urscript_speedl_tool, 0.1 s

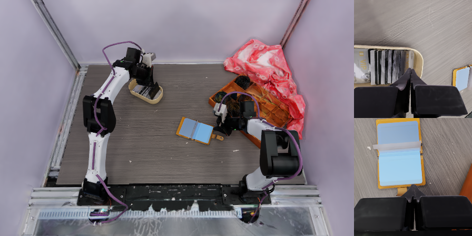R 168 927 463, -76 57 31, 39 2 92, 0. L -138 877 686, 49 78 39, 84 -32 -43, 0. Camera 966, -1 87 49, 100 2 0

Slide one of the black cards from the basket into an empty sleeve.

speedl(in_tool([0.000, 0.000, 0.000, 0.00, 0.00, 0.00]), a=5) # right
rq_move(255) # right
speedl(in_tool([-0.003, -0.002, 0.004, -0.02, -0.03, 0.01]), a=5) # left
rq_move(255) # left
